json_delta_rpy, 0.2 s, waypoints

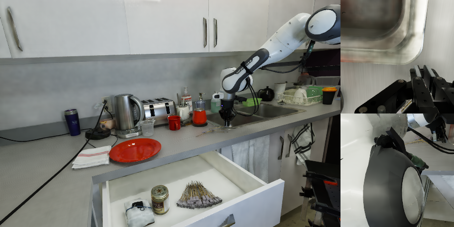R 583 -311 39, 1 -1 -100, -82 57 -2, 11. Camera 368 707 383, 51 -83 -24, -86 -51 -7

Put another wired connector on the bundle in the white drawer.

{"arm": {"position": {"x": -8.3, "y": 6.1, "z": 37.8}, "rotation": {"roll": 0.8, "pitch": 0.8, "yaw": 0.1}, "grip": 0.00}}
